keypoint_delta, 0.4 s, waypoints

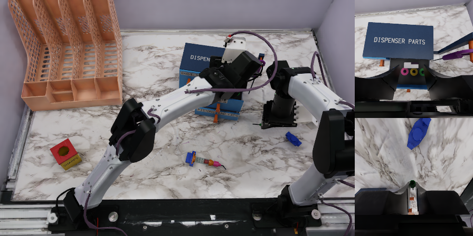R 301 850 464, 17 99 -3, -20 0 -98, 16. L 166 769 595, 13 53 84, 99 -3 -13, 68. Camera 917, 1 87 50, 100 -1 0

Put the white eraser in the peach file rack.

R499502500498500483504500515 L502527506503507496494502499
